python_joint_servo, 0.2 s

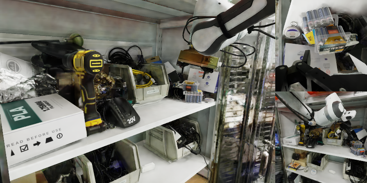R joints 6 16 -15 -93 -20 142 55, 764 -144 448, 50 -34 -80, 73 67 17, 88. Camera 165 446 536, 87 -45 -20, -46 -89 2
arm.servo_j([0.108, 0.286, -0.266, -1.625, -0.354, 2.481, 0.968])
arm.gripper.move(0.088)

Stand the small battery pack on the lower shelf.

arm.servo_j([0.087, 0.358, -0.265, -1.589, -0.332, 2.522, 0.956])
